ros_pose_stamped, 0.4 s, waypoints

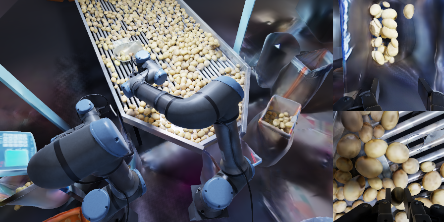R 620 21 123, 0 0 -100, 100 -7 0, 19. L 399 307 45, 0 0 -100, 29 -96 0, 55. Camera -132 -37 1064, 55 -4 -83, -9 -100 -1
right_pose: {position: {x: 0.6199, y: 0.0212, z: 0.1233}, orientation: {x: 0.730, y: 0.683, z: -0.003, w: 0.000}}
right_gripper: {position: 0.0195}
left_pose: {position: {x: 0.3994, y: 0.3074, z: 0.0446}, orientation: {x: -0.989, y: -0.149, z: 0.001, w: 0.001}}
left_gripper: {position: 0.0546}

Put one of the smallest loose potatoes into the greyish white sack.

right_pose: {position: {x: 0.5977, y: -0.1337, z: 0.1267}, orientation: {x: 0.770, y: 0.637, z: -0.001, w: 0.003}}
right_gripper: {position: 0.0005}
left_gripper: {position: 0.0552}
